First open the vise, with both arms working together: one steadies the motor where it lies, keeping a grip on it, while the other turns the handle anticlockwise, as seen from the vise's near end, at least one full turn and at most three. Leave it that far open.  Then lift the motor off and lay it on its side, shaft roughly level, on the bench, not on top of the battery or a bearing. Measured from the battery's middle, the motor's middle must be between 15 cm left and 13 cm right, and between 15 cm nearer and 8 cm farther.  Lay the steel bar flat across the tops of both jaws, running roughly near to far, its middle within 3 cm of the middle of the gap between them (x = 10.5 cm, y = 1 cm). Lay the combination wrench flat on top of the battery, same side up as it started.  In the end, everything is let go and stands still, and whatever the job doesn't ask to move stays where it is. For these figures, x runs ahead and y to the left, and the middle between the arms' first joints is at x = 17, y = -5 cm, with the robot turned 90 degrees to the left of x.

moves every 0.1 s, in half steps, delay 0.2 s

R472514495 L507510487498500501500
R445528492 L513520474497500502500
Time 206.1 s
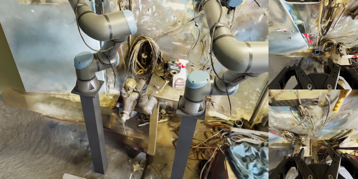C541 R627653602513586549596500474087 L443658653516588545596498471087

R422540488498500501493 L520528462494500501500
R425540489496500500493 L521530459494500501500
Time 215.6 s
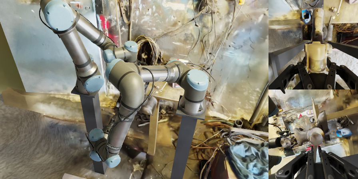C541 R476792526531500595489599504021 L495760553496600501596504471074

R522548490459500376500
R533540486459500376500
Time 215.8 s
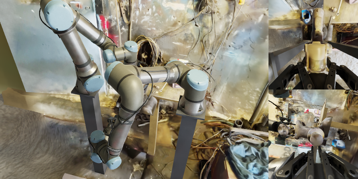C541 R477796526532500595528596490021 L495760553496600501596504471074

R540532485459500374500
R546520484459500374500
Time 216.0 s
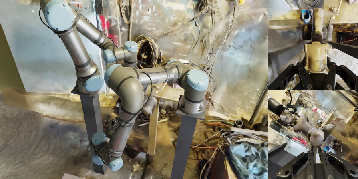C541 R479800525532501595562576479021 L495760553496600501596504471074

R550512483459500374500
R552500482458500375500
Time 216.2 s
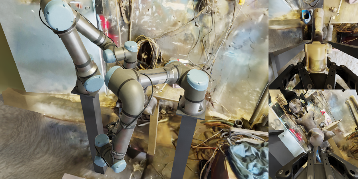C541 R482803524532500595586543471021 L495760553496600501596504471074

R549490482458500375500
R540482485462500391500
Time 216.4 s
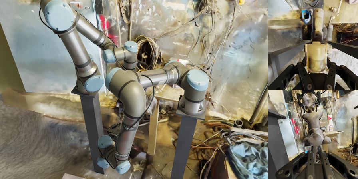C541 R487804523532500595595502468021 L495760553496600501596504471074

R532478487468500406500
R520482491477500435500
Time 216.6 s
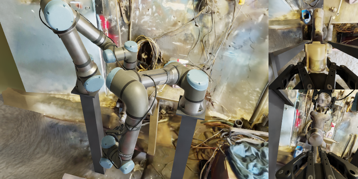C541 R491803521531500595588462471021 L495760553496600501596504471074

R514484492484500451500
R507492496494500476500
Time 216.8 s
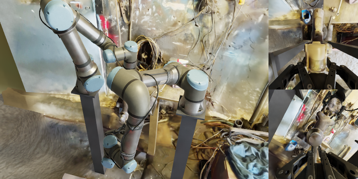C541 R494801520531500595573436476021 L495760553496600501596504471074

R503494498497500490500
hold
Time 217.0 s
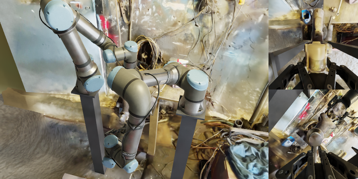C541 R495800520531500595564426479021 L495760553496600501596504471074

hold
hold
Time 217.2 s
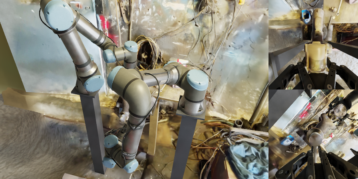C541 R495800520531500595562425480021 L495760553496600501596504471074

hold
R501498497500500500507 L500498500
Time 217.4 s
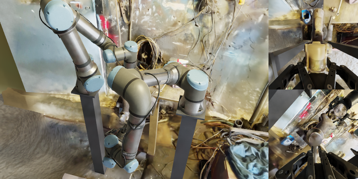C541 R495800520531500595563425480021 L495760553496600501596504471074

R500498496500500500507 L500494500
R496500489500500500520 L501484502
R492502482500500500513 L501474502
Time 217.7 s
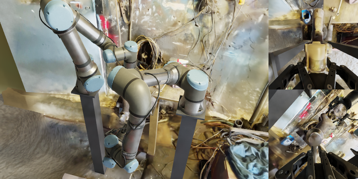C541 R495800520531500595562425480024 L495760553496600501596504471074

R486502467500500500530 L505464509502498499490
R487504459500500500518 L509460516502496499490
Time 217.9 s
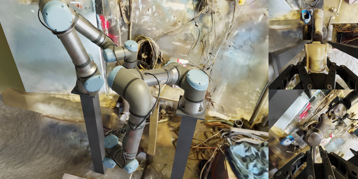C541 R495799519531500595562425480035 L495758553496600501596504471074

R484504451500500500536 L522464540500486500490
R484504451500500500526 L533470559500480500490
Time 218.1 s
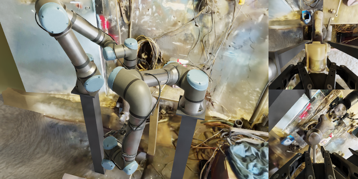C541 R494799515531500595562425479045 L495755554497600501596504472074

R485504456500500500528 L552484590500468500490
R489504463500500500515 L561494606500464500490
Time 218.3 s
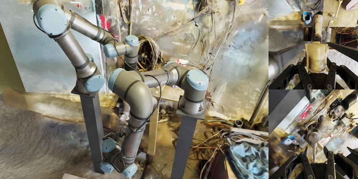C541 R492799511531500595562425479067 L498752558497600501597504476074

R494504481500500500511 L573506627500456500490
R498504492 L575510630500456500490
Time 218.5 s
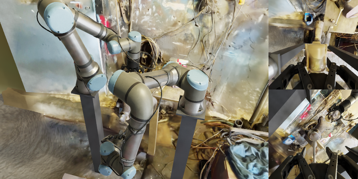C541 R491799507531500595562425479082 L502750566497600501599504486074

R500504500 L577516634500454500490
R500504500 L576518632499456498490
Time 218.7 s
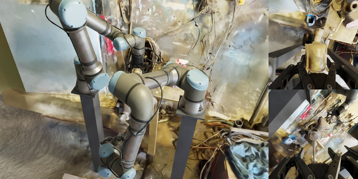C541 R490799505531500595562425479088 L509751577496600500600504499074

R500504500 L575532626501456497490
R500504500 L573544622503458496490
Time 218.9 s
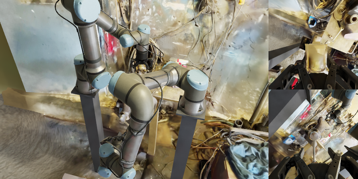C541 R490799505531500595562425479088 L516752589496600500599504513074

L569566612503460494490
L570576610504462491490
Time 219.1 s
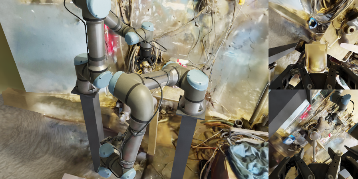C541 R490799505531500595562425479088 L523755600498600500596502527074

L568588602504462491490
L569592603504464491490
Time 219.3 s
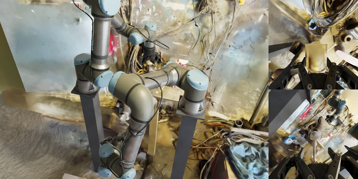C541 R490800505531500595562425479088 L529761611500600501592500539074

L559596593505468493490
L555596586505472493490
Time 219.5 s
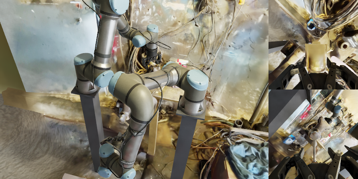C541 R490800505531500595562425479088 L536768620502600502587497549074

L540590567503480494490
L533584559502486495490
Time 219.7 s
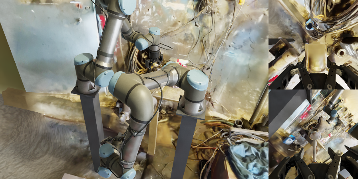C541 R490800505531500595562425479088 L541777629505600504582494557074

L519572538501492497490
L514562529
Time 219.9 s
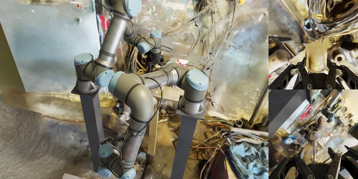C541 R490800505531500595562425479088 L545785635506600505578492562074

L504536511
L502514508
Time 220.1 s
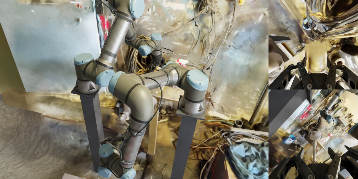C541 R490800505531500595562425479088 L547792638507600506576491564074

hold
hold
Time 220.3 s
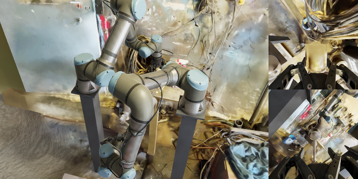C541 R490800505531500595562425479088 L547795639507600506576491564074

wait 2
L499512503
L500524504
L500536504
L498538505
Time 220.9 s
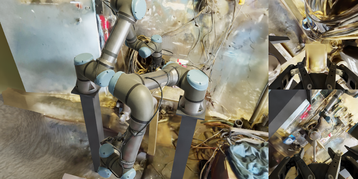C541 R490800505531500595562425479088 L547796639507600506576491564074

L497534504
L499528503
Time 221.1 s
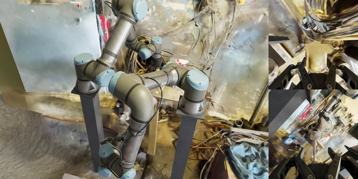C541 R490800505531500595562425479088 L547799640507600506576491564074

L500520500
L501516502
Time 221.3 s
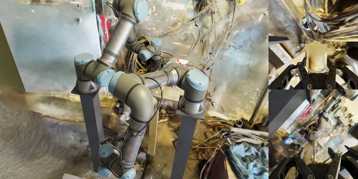C541 R490800505531500595562425479088 L547802640507600506576491564074

L500508500
L500504500
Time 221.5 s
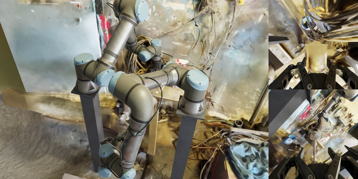C541 R490800505531500595562425479088 L547804640507600506576491564074

L499502498500500500514
L499500498500500500509
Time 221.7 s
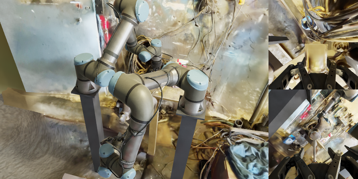C541 R490800505531500595562425479088 L547804640507600506576491564074

L499502498498500501513
L498504497498500501510
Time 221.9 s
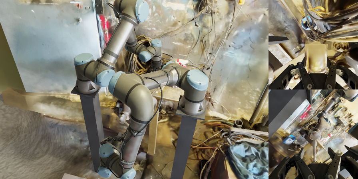C541 R490800505531500595562425479088 L547804641507600506576491564076

L499504498
hold
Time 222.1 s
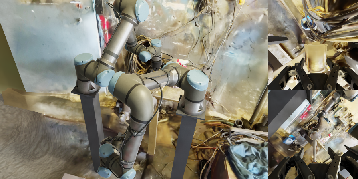C541 R490800505531500595562425479088 L547804641507600506576491564086

L498502497
L499502498
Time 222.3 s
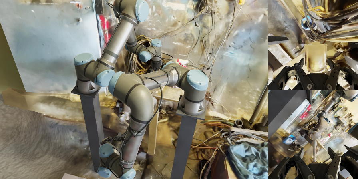C541 R490800505531500595562425479088 L547804641507600506576491564087

hold
hold
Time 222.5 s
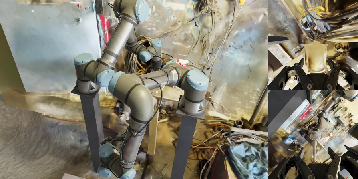C541 R490800505531500595562425479088 L547804640507600506576491564087

hold
hold
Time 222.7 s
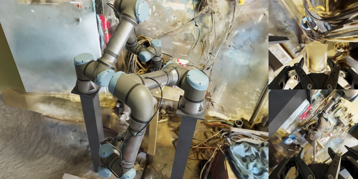C541 R490800505531500595562425479088 L547804640507600506576491564087

L497482499
L496462497
L495438496500498500500
L499428494500494500500
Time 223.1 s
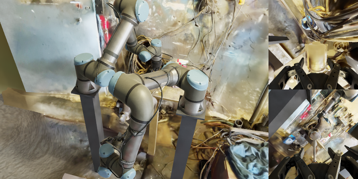C541 R490800505531500595562425479088 L547803640507600505576491565087

L501430486500478500493
L504440479498464501493
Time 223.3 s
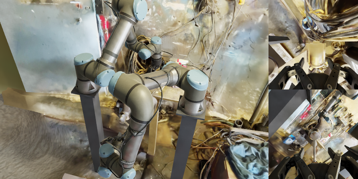C541 R490800505531500595562425479088 L547797640507600505575491565087

L509458470497442499484
L513468465497430499490
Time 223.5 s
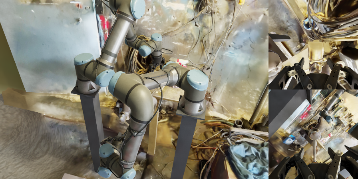C541 R490800505531500595562425479088 L547791639506600506571492570084

L514476460497422499480
L514478460496420500489
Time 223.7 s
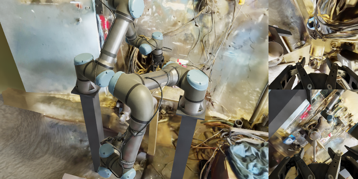C541 R490800505531500595562425479088 L548788636505600506556492582076

L514484460496420500481
L515488462496418500491
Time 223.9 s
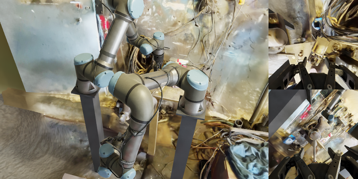C541 R490800505531500595562425479088 L549786632504600506534493594066

L516494463497420499484
L516498466497420499492
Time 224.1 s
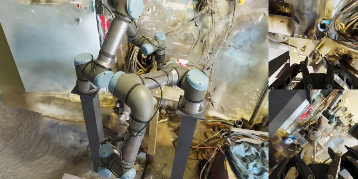C541 R490800505531500595562425479088 L550785629503600505509495599056

L516506466497420499486
L513510465496418500493
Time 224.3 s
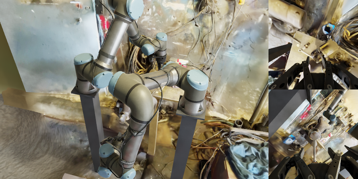C541 R490800505531500595562425479088 L552784625502600504484496599048

L515512464496418500487
L515510464496420500493
